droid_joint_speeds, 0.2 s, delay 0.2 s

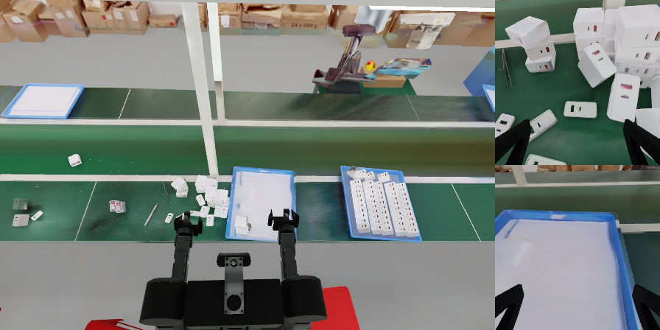R joints 4 4 -1 -106 -5 -1 31, 447 -223 116, 94 0 -33, 0 -100 -2, 99. L joints -5 -6 0 105 2 -3 -37, 434 226 85, 89 -2 -46, -6 -100 -8, 85. Camera -116 -16 1338, 57 -3 -82, -2 -100 2

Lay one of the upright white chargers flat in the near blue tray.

[0.00, 0.00, 0.00, 0.00, 0.00, 0.00, 0.00, 0.01, 0.17, -0.29, -0.20, 0.04, -0.07, -0.37, -0.43, 0.14]
